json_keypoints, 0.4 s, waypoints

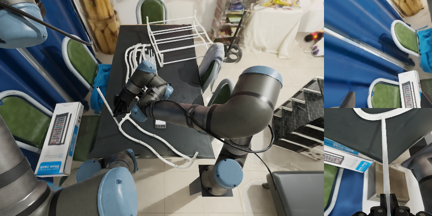R 288 229 237, -40 58 -71, -83 -56 0, 9. L 349 386 742, 54 53 -65, 1 -78 -62, 88. Camera -117 -17 972, 52 0 -86, 0 -100 0
{"right": {"points": [336.1, 159.7, 322.0, 300.2, 237.2, 236.5, 276.5, 221.1, 236.6]}, "left": {"points": [283.5, 322.9, 819.8, 349.3, 344.4, 708.0, 348.1, 428.4, 775.1]}}

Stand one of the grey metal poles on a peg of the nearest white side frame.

{"right": {"points": [336.3, 159.1, 316.4, 297.0, 234.4, 231.0, 280.3, 223.0, 231.0]}, "left": {"points": [283.3, 323.1, 819.7, 349.3, 344.4, 708.0, 347.9, 428.6, 775.0]}}
